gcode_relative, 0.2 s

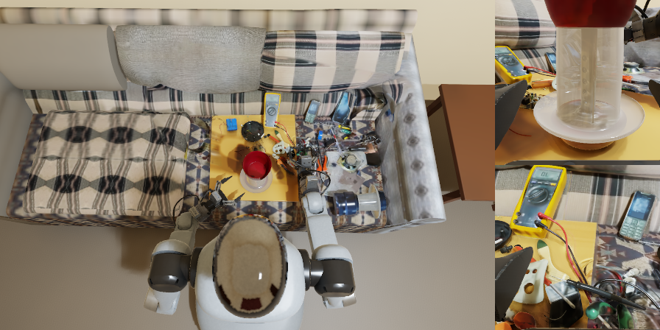R 541 -221 74, 96 12 -27, 14 -99 3, 98. L 355 66 71, 61 -79 11, -79 -61 0, 98. Camera 16 -3 1389, 31 2 -95, 3 -100 -1

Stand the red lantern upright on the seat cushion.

T2 G91 G1 X13.2 Y-24.7 Z7.2 A-0.1 B0.1 C-0.4 S98.4
